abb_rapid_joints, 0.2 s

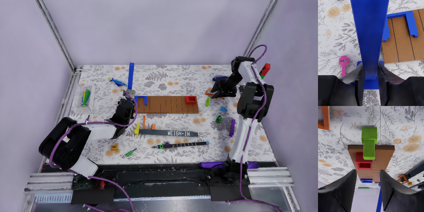R joints -11 129 115 -79 -15 80, 427 -308 103, 0 26 -96, -100 1 0, 39. L joints -32 85 30 28 -27 -4, 355 172 85, 91 -4 -41, -11 -98 -14, 20. Camera -199 42 899, 57 -4 -82, -3 -100 2
T_ROB_R: MoveAbsJ [-10.7,129.0,115.1,-79.4,-15.0,79.7], vmax, fine, tool0;
T_ROB_R: g_MoveTo 38.6;
T_ROB_L: MoveAbsJ [-32.0,85.4,29.9,27.6,-26.9,-4.3], vmax, fine, tool0;
T_ROB_L: g_MoveTo 19.9;

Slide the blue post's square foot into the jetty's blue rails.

T_ROB_R: g_MoveTo 38.4;
T_ROB_L: MoveAbsJ [-36.8,90.9,32.4,42.8,-34.4,-7.3], vmax, fine, tool0;
T_ROB_L: g_MoveTo 0.0;
